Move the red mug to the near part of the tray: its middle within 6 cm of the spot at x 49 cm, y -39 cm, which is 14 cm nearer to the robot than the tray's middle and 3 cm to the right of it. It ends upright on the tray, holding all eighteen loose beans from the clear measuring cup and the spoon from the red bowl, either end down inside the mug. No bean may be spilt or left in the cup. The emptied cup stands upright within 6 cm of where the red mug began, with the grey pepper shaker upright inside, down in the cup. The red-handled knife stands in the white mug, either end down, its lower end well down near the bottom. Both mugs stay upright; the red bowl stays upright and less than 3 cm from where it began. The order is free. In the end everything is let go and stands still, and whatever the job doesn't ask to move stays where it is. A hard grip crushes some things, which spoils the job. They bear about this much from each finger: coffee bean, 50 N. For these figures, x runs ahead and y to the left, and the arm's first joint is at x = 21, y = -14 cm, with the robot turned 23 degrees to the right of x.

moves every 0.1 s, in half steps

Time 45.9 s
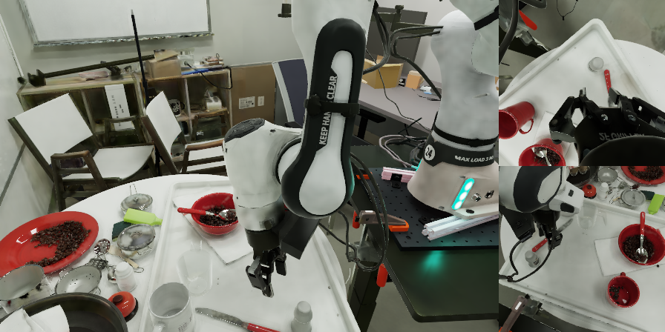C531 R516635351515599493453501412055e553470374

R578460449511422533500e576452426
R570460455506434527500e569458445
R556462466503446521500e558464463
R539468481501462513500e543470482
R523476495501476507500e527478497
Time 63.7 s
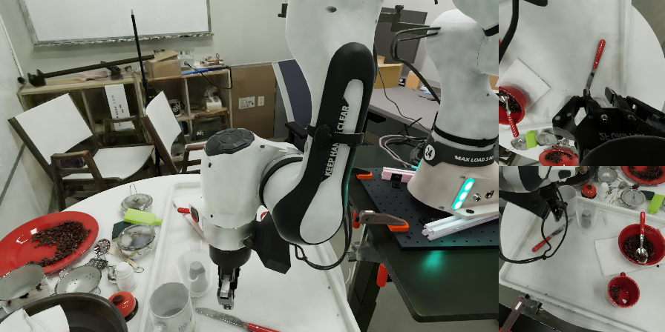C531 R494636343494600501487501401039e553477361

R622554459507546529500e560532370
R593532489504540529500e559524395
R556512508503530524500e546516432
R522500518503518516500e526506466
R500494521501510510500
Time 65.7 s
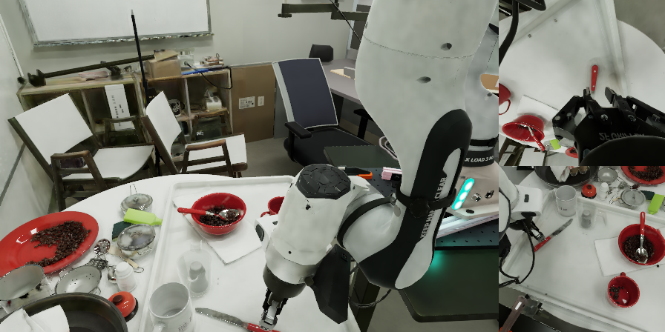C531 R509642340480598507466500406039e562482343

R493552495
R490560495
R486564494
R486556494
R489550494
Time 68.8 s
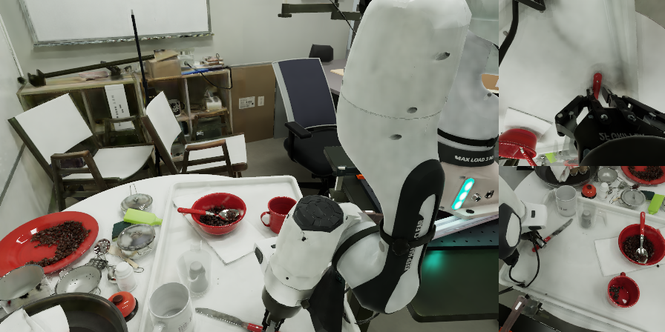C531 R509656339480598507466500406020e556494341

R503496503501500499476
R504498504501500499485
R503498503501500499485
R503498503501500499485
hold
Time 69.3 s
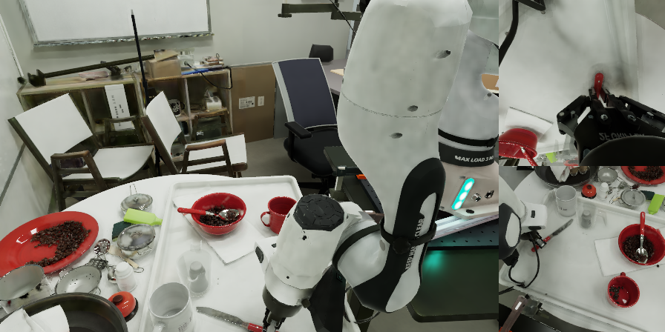C531 R509656339480598507466500406016e556493341

hold
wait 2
R501488501497498494490
R500476500496498490490
R514460495494498484490
R530446489493498480490
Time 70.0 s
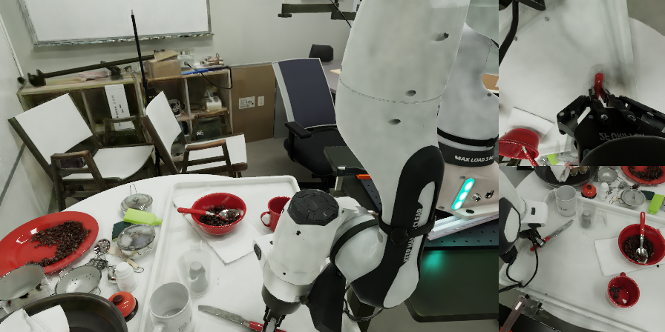C531 R510653339485599507465501406016e557490343

R532432487492496483490
R526420490494494487490
R517390495496494493490
R513366499496494496490
R508348503497494497490
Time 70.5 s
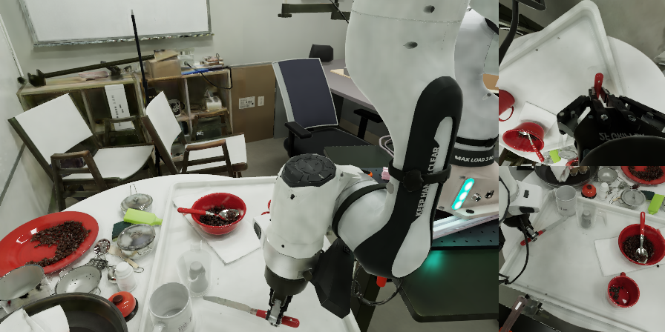C531 R513637337491600504464500407016e562475351

R507336505499494499490
R508378506500494500490
R510424505500494500490
R508468506
R502496509
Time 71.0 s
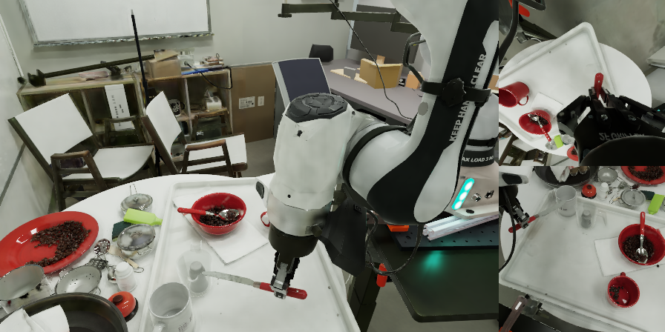C531 R515618337493600502465499406016e574459358

R495506510504494502490
R490506507503494503490
R489506502
R490506501
R490506498
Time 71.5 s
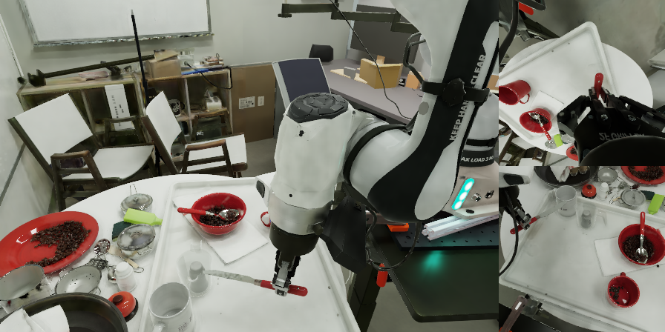C531 R515619338492600503467501406016e574459358

R492506497
R492504497
R492504497
R493502495
R494502497
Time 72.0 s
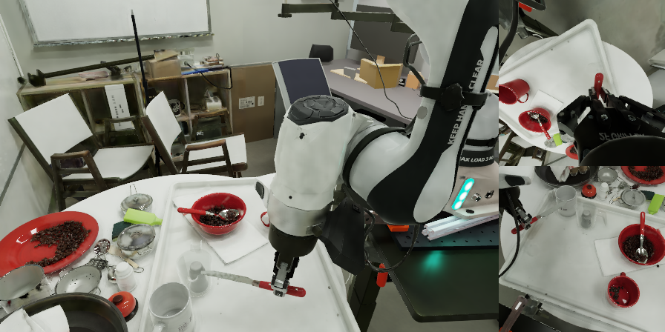C531 R515619338491600503467500406015e573460357

R497500497
hold
hold
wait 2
R479480495492508485490
R457460488484516474490
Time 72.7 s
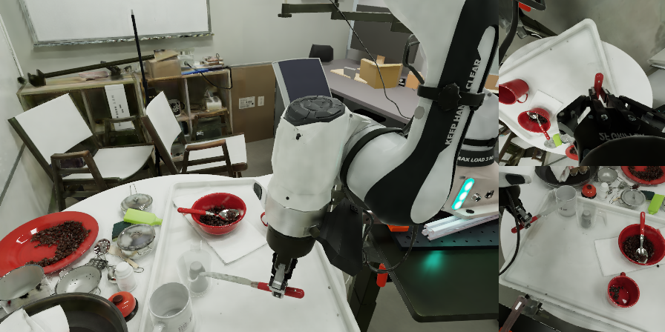C531 R513619337494600503466500406015e572460359

R437440484476522462490
R424424482471524459490
R430420477469522460490
R441426470471520462490
R451436464472518463490
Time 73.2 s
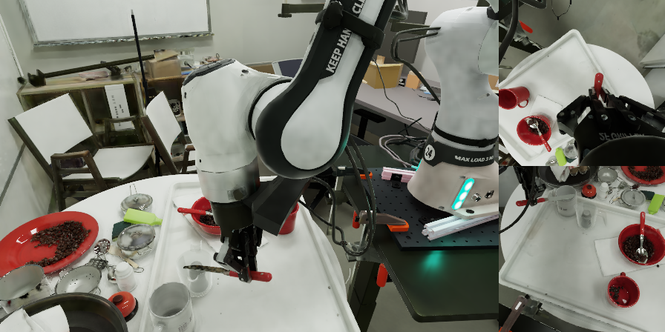C531 R500609337514599490453498412015e566459369

R454444458472518463490
R448454458469518463490
R444462459468518462490
R437468460468518462490
R431470460468520459490
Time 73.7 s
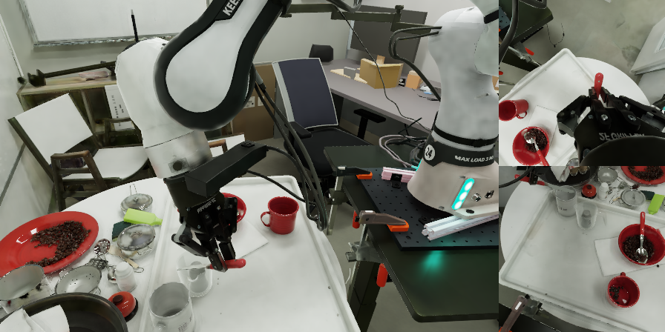C531 R490599334534590472440498420015e558465375

R427468455467520457490
R423466454465522456490
R427478455471522462490
R434488460475520466490
R452508465481514476490
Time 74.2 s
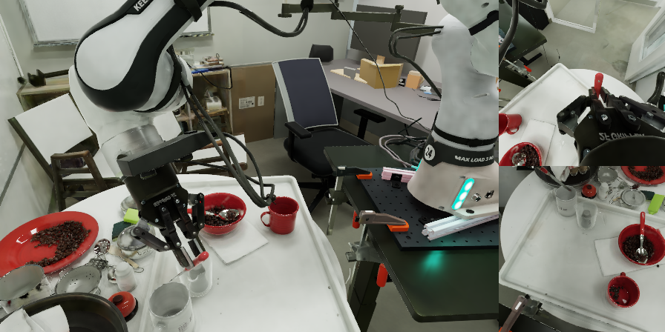C531 R480595332546577456432500427015e547477379

R469520469485510484490
R480524472489506488490
R487524474492504491490
R486532478492504494490
R484542482492504494490
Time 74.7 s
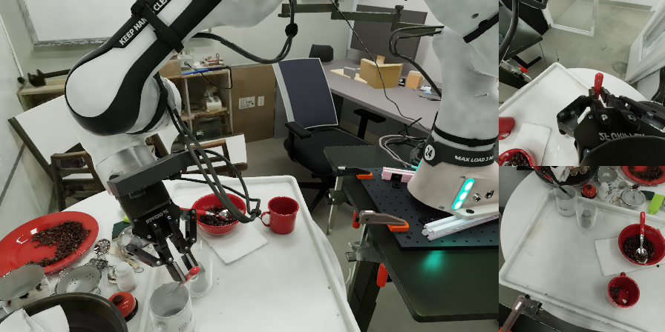C531 R476603331549573453430501428015e541486379

R482552486492504494490
R479560489492504497490
R479562489492504497490
R478560490492504500490
R478544488492502500490
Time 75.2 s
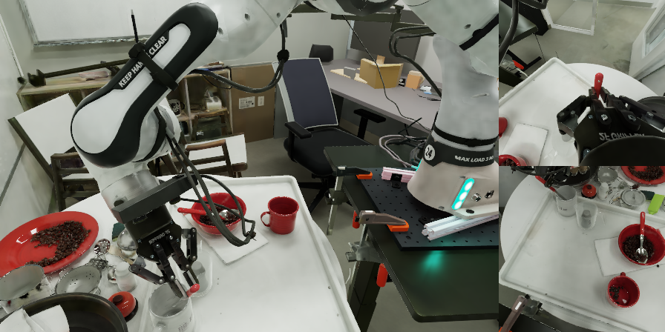C531 R475616333551572453429503429015e537497379

R480530483490502501490
R481510482490502501490
R484498482490502501490
R487490482490502501490
R490488482490502501490
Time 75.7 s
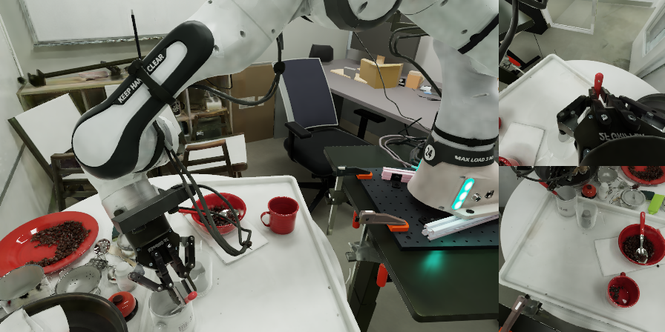C531 R474620333550572453429503429015e535501380

R492488483492502500527
R494488481492502500527
R495490483492502500526
R498492489494500500516
R500496494496500498507
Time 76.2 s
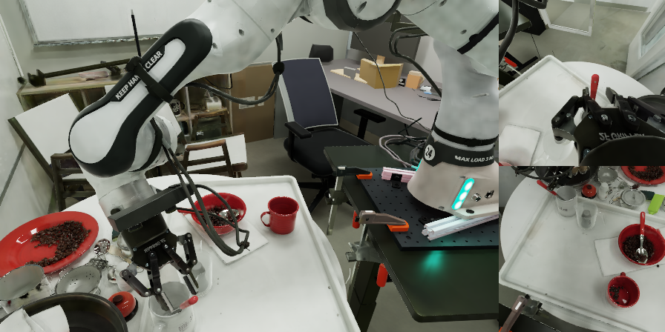C531 R472619331549571450429500430042e535501380

hold
hold
hold
hold
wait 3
R481470520
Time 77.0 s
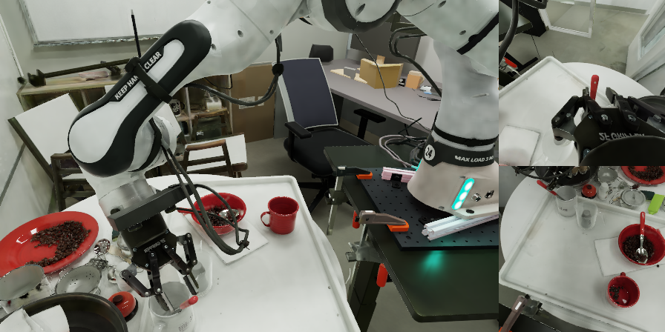C531 R472619331550570449429500430042e535502380

R461442541
R464446541
R473464535
R490486522506500500500
R502498511507498499500
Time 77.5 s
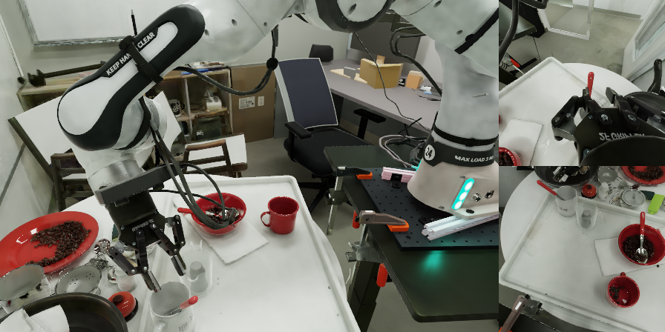C531 R467612335549569447428497431042e535502383

R507502505507498499500
R507502505507498499500
R505502506508498500500
R504502507507498499500
R502500509507500499500
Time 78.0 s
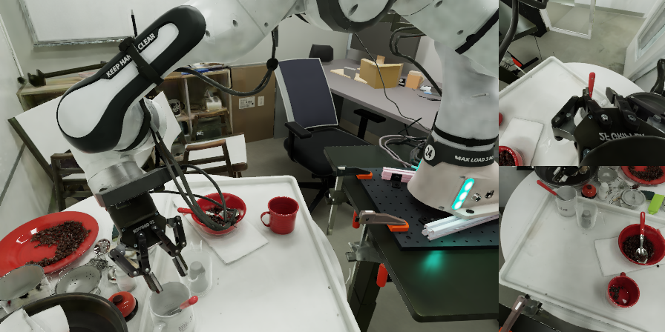C531 R468612335550570448429499430042e535502383

R500498506
R498496504
R499496501
R499496501
hold
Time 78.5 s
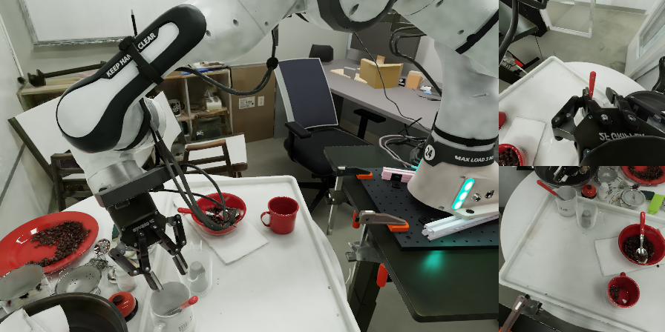C531 R467612336550571450429501430042e535502383

hold
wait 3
R501504507500498503500e501498501
R497512527501490507500e498500504
R490522555501480516500e498504510
R481534587502466526500e496508514
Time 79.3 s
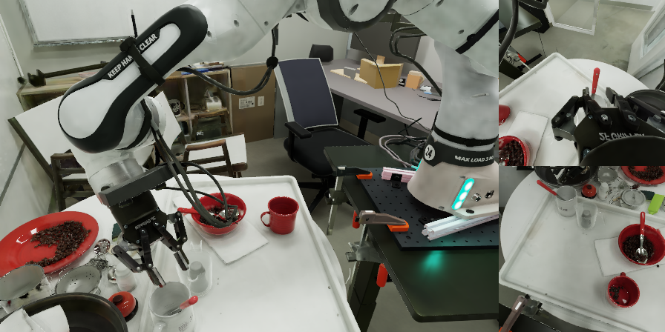C531 R468613339550572453431501428042e535502383

R471544620500454533500e495514521
R463548647501442537500e493520528
R459552666501432537500e491526532
R454554679502424536500e490534533
R452554686501418531500e490540533
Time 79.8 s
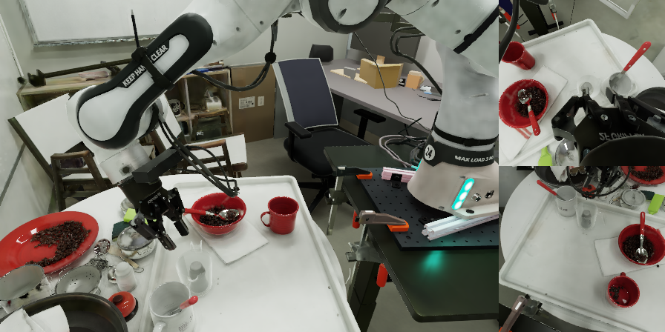C531 R463620372547585478466495406042e534502387

R452552686503414527500e488544532
R453546680503414521500e488546532
R456538669502416514500e490546531
R460530652502422509500e490544528
R462526628503432506500e492542524
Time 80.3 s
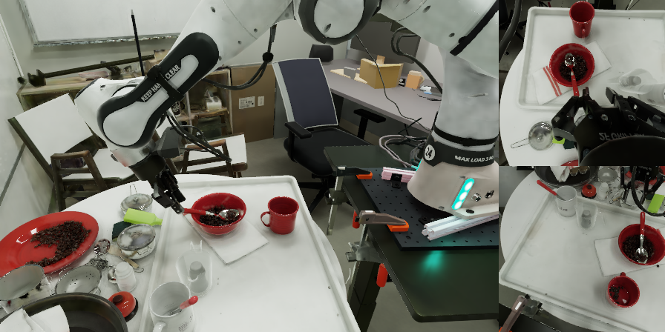C531 R457623406543590507516500401042e533505393

R468524599501444501500e493538519
R474522564499460501500e494534514
R480522532496474501500e495530510
R482524513496484501500
R486522505494488503500
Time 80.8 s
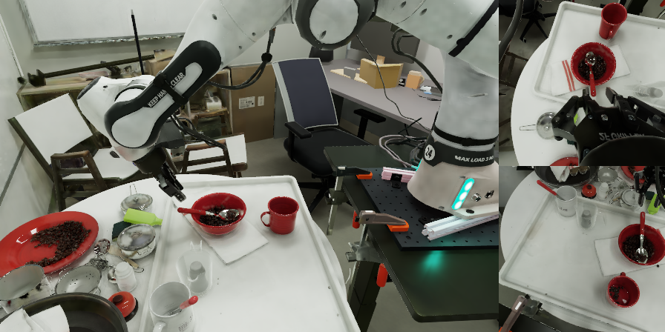C531 R455623417541590516533502406042e533507394

R486522502494490503500
R487522501494492503500
R490522501494492500500
R492520500496494501500
R493516501
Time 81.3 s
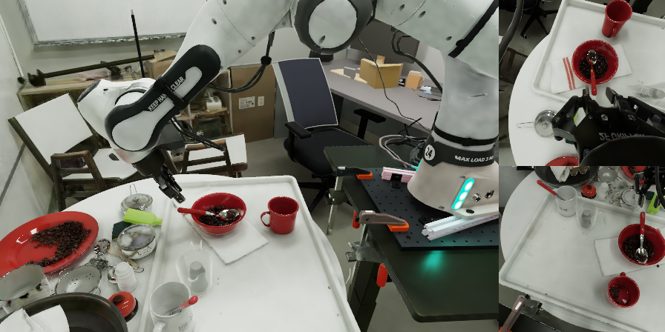C531 R454625417540590517537501407042e533509394

R494510500
R497502500
R497498497
R499496496
R502496496
